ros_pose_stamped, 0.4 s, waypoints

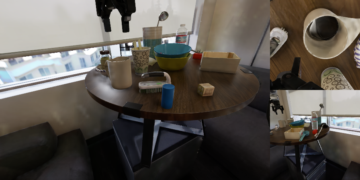R 567 306 183, 4 -1 -100, 99 17 4, 89. Camera 208 488 191, 73 -49 -47, -58 -81 -6
pose: {position: {x: 0.5666, y: 0.3059, z: 0.1831}, orientation: {x: 0.646, y: 0.763, z: 0.008, w: 0.019}}
gripper: {position: 0.0888}

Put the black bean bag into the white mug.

pose: {position: {x: 0.5645, y: 0.3102, z: 0.1821}, orientation: {x: 0.639, y: 0.769, z: -0.003, w: -0.001}}
